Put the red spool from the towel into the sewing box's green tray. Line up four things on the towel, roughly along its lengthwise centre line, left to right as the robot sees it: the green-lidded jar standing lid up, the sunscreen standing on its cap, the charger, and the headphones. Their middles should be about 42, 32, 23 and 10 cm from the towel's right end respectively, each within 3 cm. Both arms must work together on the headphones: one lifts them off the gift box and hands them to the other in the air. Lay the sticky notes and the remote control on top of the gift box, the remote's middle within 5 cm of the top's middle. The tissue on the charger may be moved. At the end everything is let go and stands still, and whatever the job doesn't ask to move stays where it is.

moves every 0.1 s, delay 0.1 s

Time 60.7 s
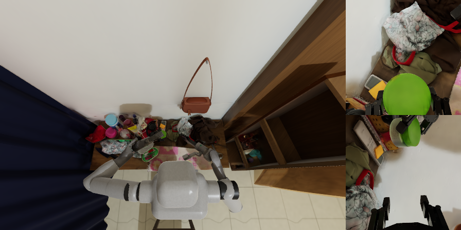C568 R509784319428534560473406522049e588763205 L476794324561564546545520413066e380730239

L512518462497507500490e496485505
L508517463496505500490e496485504
L505516465496503500490e496486503
L503514466496503500490e497486502
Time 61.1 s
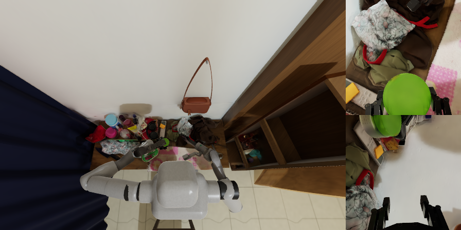C568 R509784319428534560473406522049e588763205 L480801309565565538538515409066e379724240

L501512467496502499490e497487500
L498510469496501499490e497487499
L497510471496500499490e497488498
L497508474496499499490e498490498
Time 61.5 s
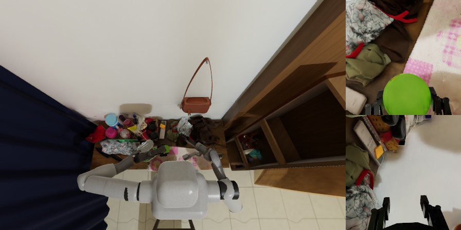C568 R509784319428534560473406522049e588763205 L481806296567566533537509407066e377719240

L497506476496498499490e498491498
L497505478496498499490e498492497
L497504481497499499490e498493497
L497503485497499499490e499494497
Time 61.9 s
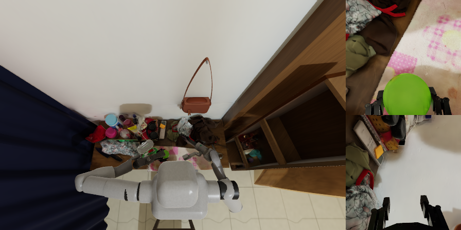C568 R509784319428534560473406522049e588763205 L480809287568567531539504408066e377715239

L497502488498498499490e499495498
L498501491e499496498
L498501492499499500490e499497498
L499500496e500498499
